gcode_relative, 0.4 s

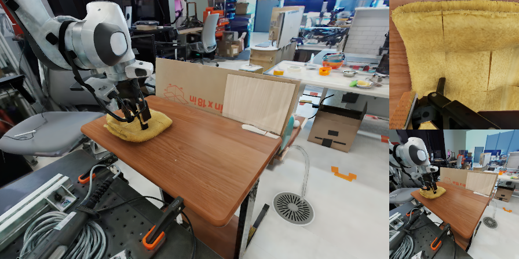R 476 194 11, 1 0 -100, 1 100 0, 88. Camera 201 -320 345, 61 57 -55, 65 -76 -6

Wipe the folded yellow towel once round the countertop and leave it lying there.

G91 G1 X34.2 Y-87.3 Z0.2 A-0.1 B0.0 C0.3 S87.6
